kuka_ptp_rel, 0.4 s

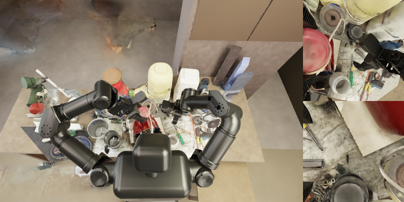R joints 40 -155 -27 -116 -94 31 20, 405 -166 87, 3 14 -99, 97 -24 0, 94. L joints 56 129 97 -119 141 74 23, 330 48 328, 21 -48 -85, -92 -39 -1, 77. Camera -88 2 1229, 49 0 -87, -1 -100 0

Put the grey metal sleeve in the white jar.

R: PTP_REL {A1 -1.58, A2 -8.65, A3 0.70, A4 1.13, A5 -4.41, A6 1.79, A7 -3.59}
L: GRIP(59.6)
